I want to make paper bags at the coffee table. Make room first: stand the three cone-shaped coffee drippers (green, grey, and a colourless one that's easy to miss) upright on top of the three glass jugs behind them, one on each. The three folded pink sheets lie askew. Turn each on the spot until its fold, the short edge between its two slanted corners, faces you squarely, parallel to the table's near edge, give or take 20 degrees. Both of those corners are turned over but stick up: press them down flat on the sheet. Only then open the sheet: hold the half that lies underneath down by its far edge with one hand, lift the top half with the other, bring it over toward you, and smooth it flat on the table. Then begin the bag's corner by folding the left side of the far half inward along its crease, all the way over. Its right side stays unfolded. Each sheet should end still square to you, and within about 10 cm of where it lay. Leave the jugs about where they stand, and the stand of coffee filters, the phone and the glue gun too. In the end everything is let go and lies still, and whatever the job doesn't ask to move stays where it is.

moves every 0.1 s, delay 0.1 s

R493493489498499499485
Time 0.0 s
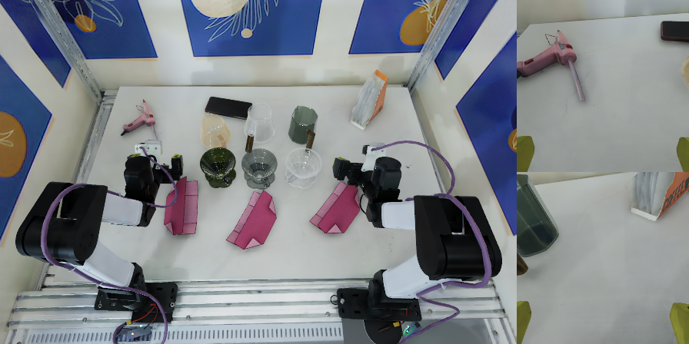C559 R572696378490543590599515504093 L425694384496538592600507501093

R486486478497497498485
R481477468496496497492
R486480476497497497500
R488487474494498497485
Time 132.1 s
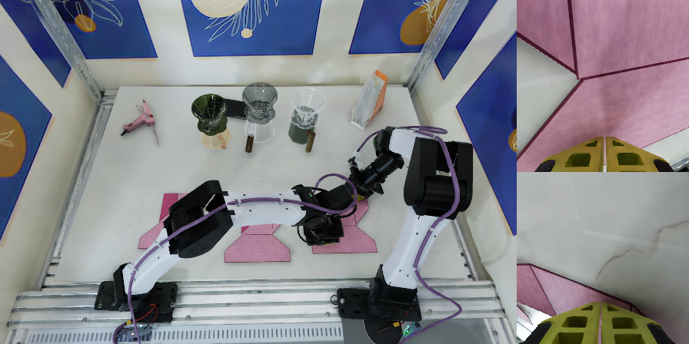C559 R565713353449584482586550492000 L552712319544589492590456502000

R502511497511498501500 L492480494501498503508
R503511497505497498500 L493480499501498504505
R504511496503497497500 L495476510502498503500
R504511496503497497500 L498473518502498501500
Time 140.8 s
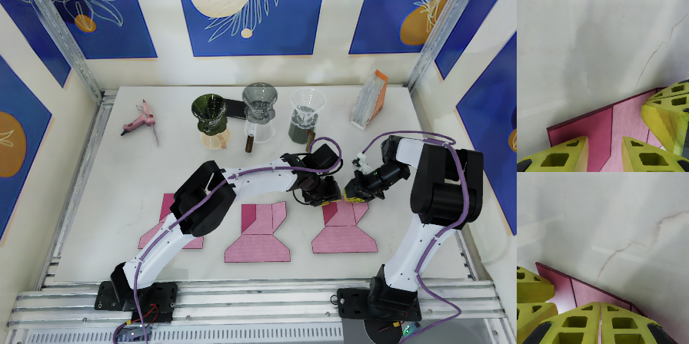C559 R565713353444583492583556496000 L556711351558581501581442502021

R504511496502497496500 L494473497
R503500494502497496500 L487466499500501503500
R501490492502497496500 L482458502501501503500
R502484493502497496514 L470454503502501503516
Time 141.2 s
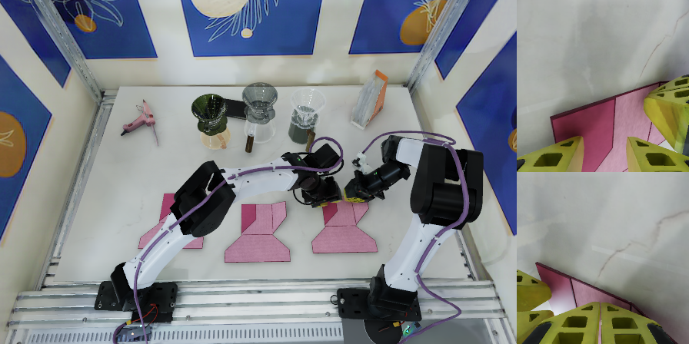C559 R565713353444583492583556496000 L555710350556583499583444503027

R502479494502497496506 L459449502504501503516
R503477496503498496500 L452448503506501503508
R504480499504498496500 L461454507506500501500
R506481499504498495508 L460458510506500501515
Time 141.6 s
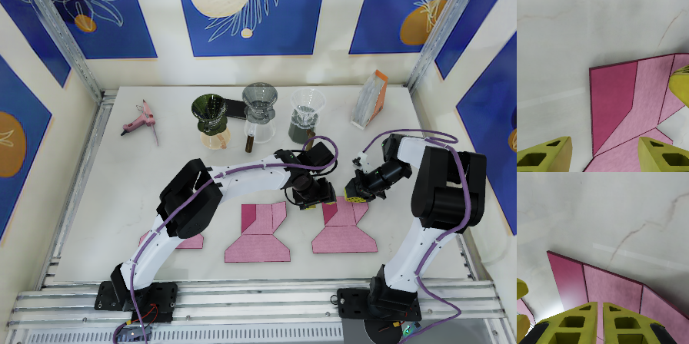C559 R564709351444583491583556496002 L546704346551586498586450503042

R508480499504498494508 L456463509506500502515
R510479499505498493505 L448463506506501503508
R510481499505498494500 L459462507506501502500
R511481497505499493517 L459462508507501501509
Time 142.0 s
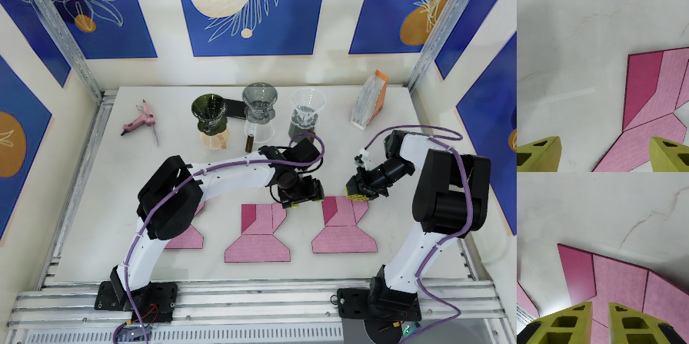C559 R565705351446583492584554496009 L535700345547588500588453502056

R514481495505499492517 L456466507507501502509
R517479494506499491509 L447470504506501504505
R515482496506499492500 L458470507506501502500
R516483495506499492516 L458472507506501502500
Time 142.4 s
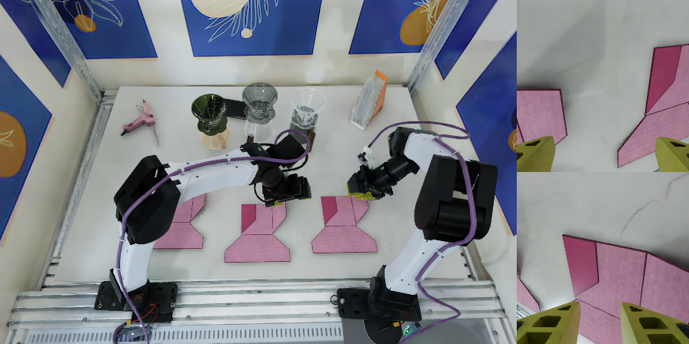C559 R567701350448585494586551497026 L524696345543590502590457501065

R517483494506499491516 L454475505506501503500
R519481493506499490509 L445478503505501504500
R516484494506499491500 L455477504505501503500
R517485493506499491513 L456477504506501502500
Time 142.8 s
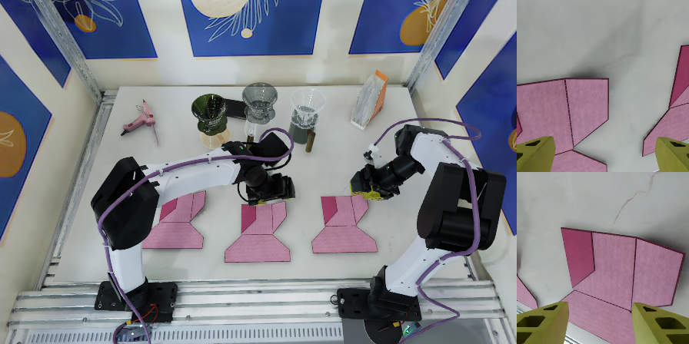C559 R569697348452588496588548497042 L512695345540592504592460501065

R519486493506499491512 L454479502506502503500
R521485491506499490506 L446481500506502504500
R518487492505499491500 L456480503505501503500
R518489491505498491511 L456480502505501503500
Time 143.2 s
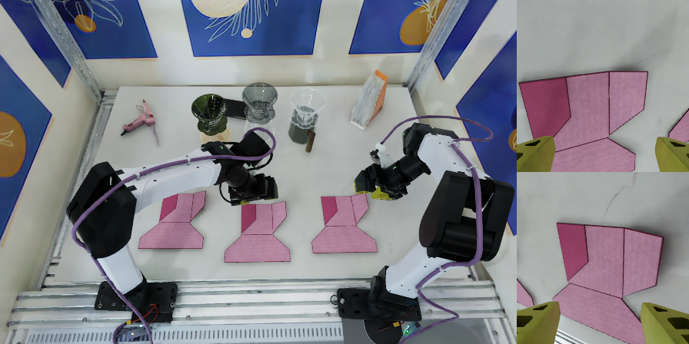C559 R573694347456590500590544497053 L500693344536593506593464500065

R520490490505498491511 L453482500505502504500
R522489489506499490506 L445484498505502505500
R519490490505499491500 L455483499505502504500
R519493489505498490500 L455483498505502504500
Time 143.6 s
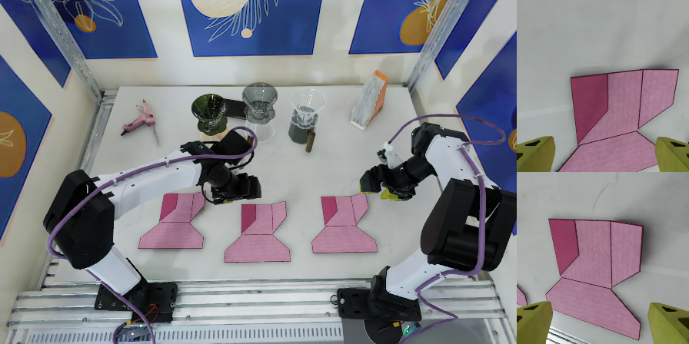C559 R577691346460592503592540497064 L489692344533594509594467499065

R520496487504498490500 L453485497505503505500
R522496486504499490500 L445486496505502506500
R519497487504499491500 L455486497504502505500
R519497487504498491500 L455486495504502505500
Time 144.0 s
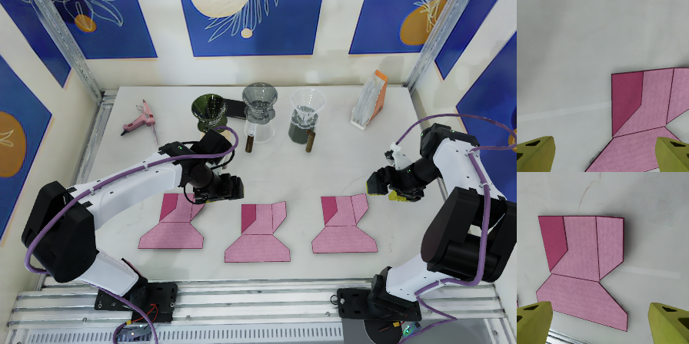C559 R581689344464593506593536497064 L477691344530595511595470499065

R520499486503498490500 L453488494504503505500
R523498485504498490500 L445488493504502506500
R518499487503498491500 L456487493503503505500
R518498487504498491500 L457488493503503505500
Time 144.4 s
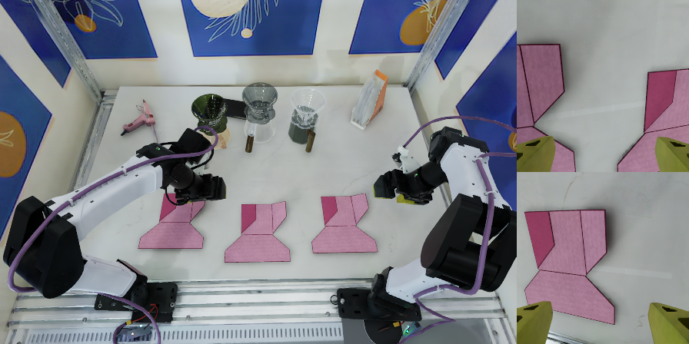C559 R586688341468595509595532497064 L465690344526596514597474499065

R519499486504498490500 L454490491503504506500
R523499485504499489500 L445490490503503507500
R519498488504499490500 L458489490503503506500
R519499489504498490500 L459489490503504506500
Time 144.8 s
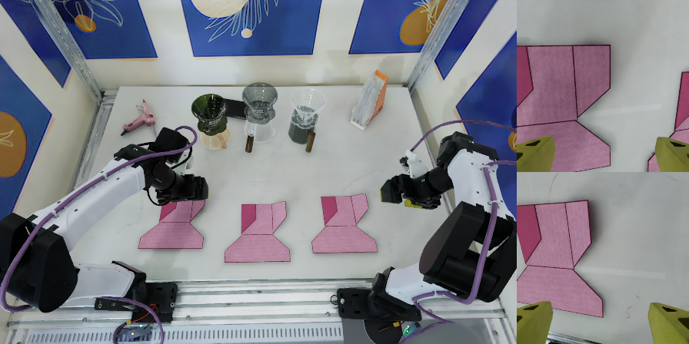C559 R590688338472595511596528496064 L453689344522596516598478499065

R520499489504498490500 L457491489502505506500
R524499487504499489500 L447491489502503506500
R520499490504498489500 L460491489502504505500
R520499490504498489500 L462491488502505506500
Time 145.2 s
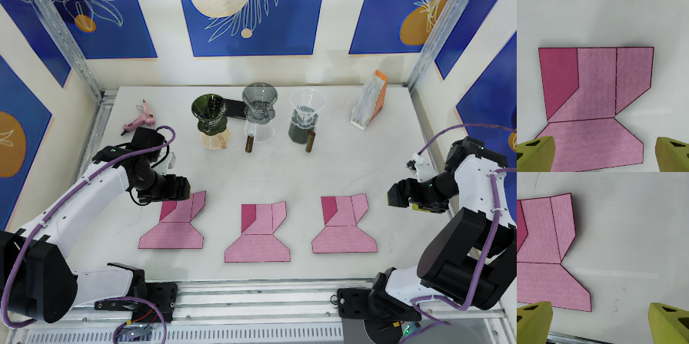C559 R594687335476596513597525495064 L441688344517597519598483499065

R521499490505498489500 L460491488502506506500
R525499489505499488500 L451491488503504506500
R522499492505498489500 L462491487502504505500
R522498494505498488500 L465491487502505506500
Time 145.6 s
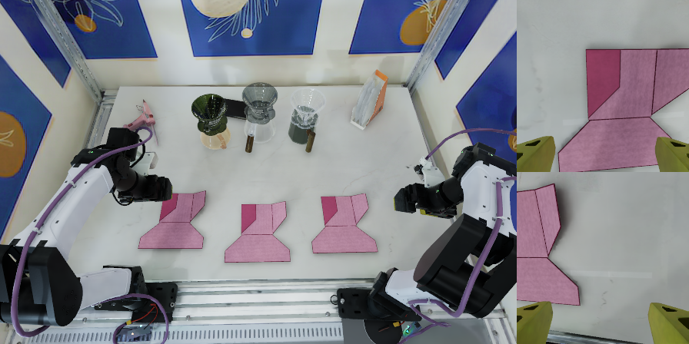C559 R598687332480597515598521495064 L428688344513597521599487500065

R523498493505498488500 L463491487502506506500
R526498491506498487500 L454491488502504506500
R523498493505498488500 L464491488502504505500
R522499494505498488500 L469490488502506505500
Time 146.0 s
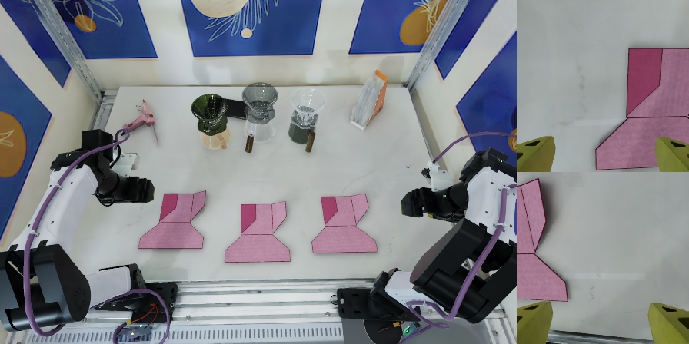C559 R602686329483597517598518494064 L416688344508597522600492500065

R522499495505498488500 L471490488502506505500
R522499494505498488500 L468490488502505505500
R521498495504498488500 L472490490502504504500
R519498496504498488500 L478490492502505504500
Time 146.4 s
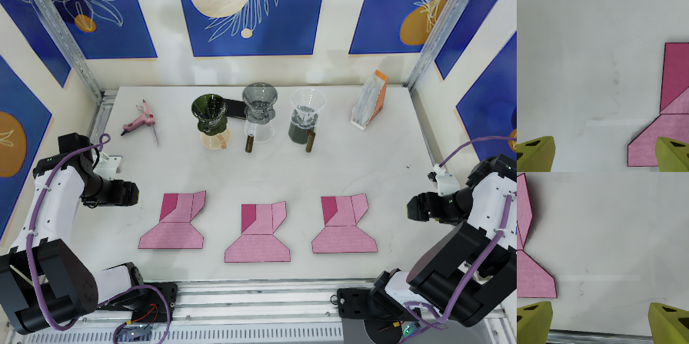C559 R605686327486597519599515494064 L407688342504597523600496499065

R517499497503498489500 L484490493502505503500
R518499495504499489500 L490489495502504502500
R519499495504499489500 L494489496502503501500
R520498494504499488500 L496489497502502501500
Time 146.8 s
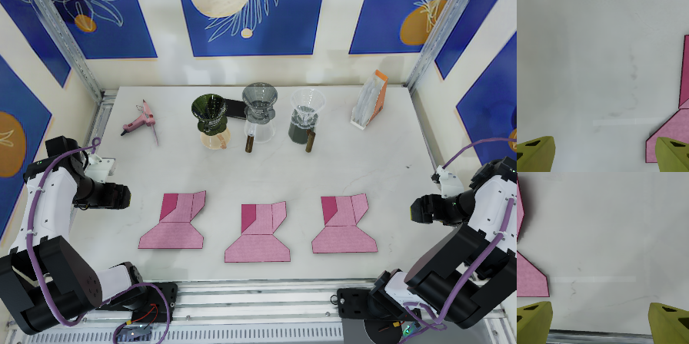C559 R607686326488597520599513494064 L402688340502597523600499496065

R519498495504499488500 L497489497
R519498495504499488500 L497489498
R519498494503499488500 L497489497
R517498496503499489500 L498489498
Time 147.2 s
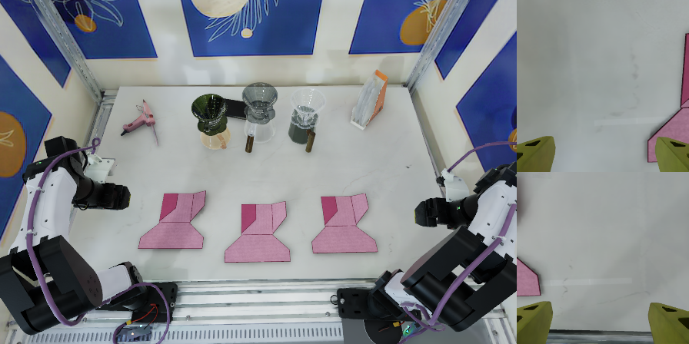C559 R610686324491597522599510494064 L402688340502597523600499495065

R515499497502498490500 L500491498
R513499498502498490500 L502493498
R512499499502499491500 L502495498
R512499499502499491500 L501497500
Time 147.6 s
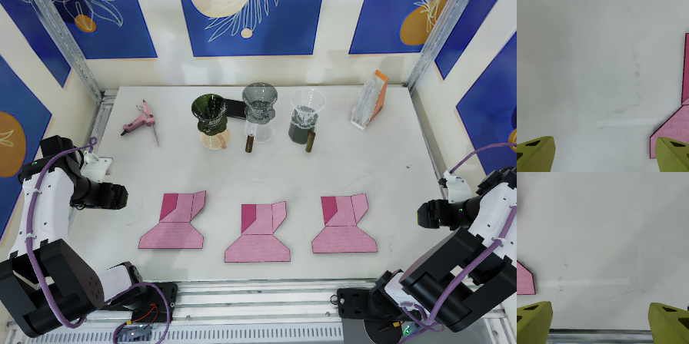C559 R611686324492597523599509494064 L401686340501597524600500495065

R512499499502499491500
R510499500502499492500
R508499501501499494500
R505500501501500497500
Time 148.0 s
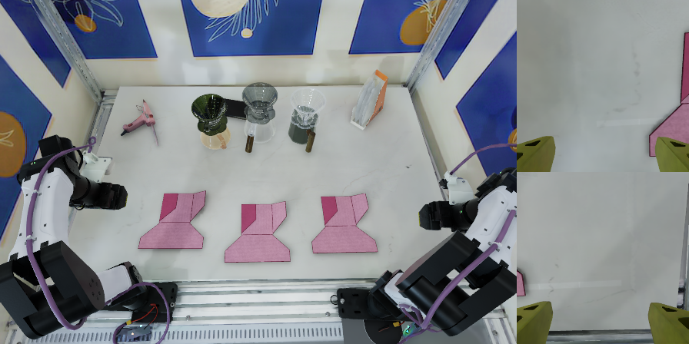C559 R613685323498597524600503495064 L401685340501597524600500495065

R503500500
hold
hold
hold
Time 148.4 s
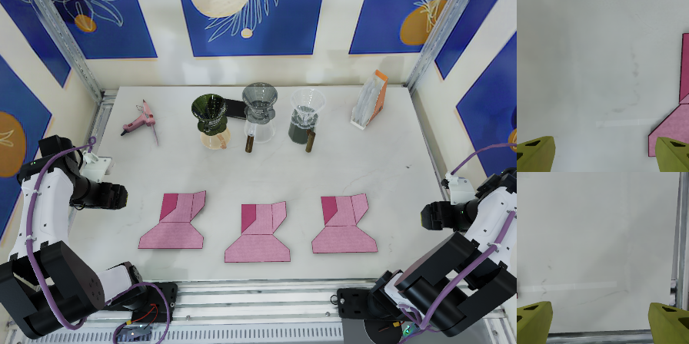C559 R614685323500597525600501495064 L401685340502597524600500494065

hold
hold
hold
hold
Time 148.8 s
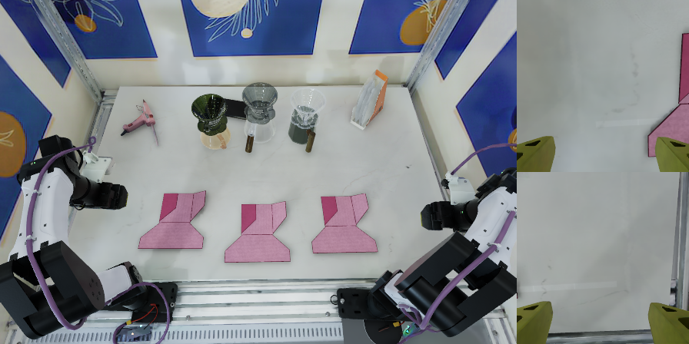C559 R614685323500597525600501495064 L401685340502597524600500494065

hold
hold
hold
hold
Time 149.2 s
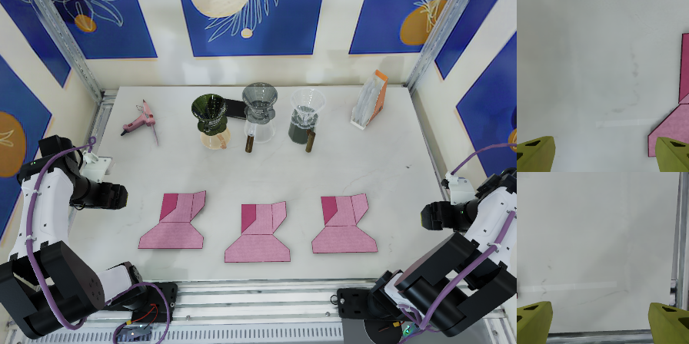C559 R614685323500597525600501495064 L401685340502597524600500494065

hold
hold
hold
hold
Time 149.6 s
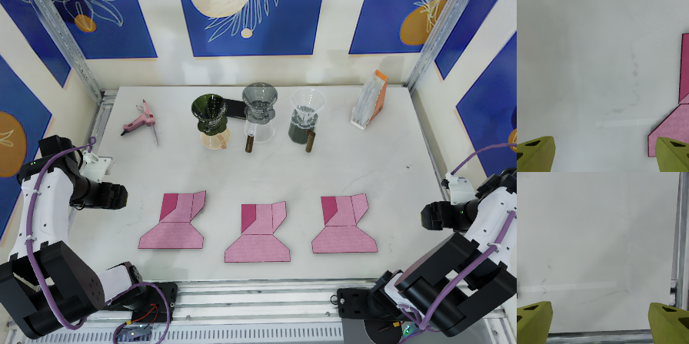C559 R614685323500597525600501495064 L401685340502597525600500494065

done
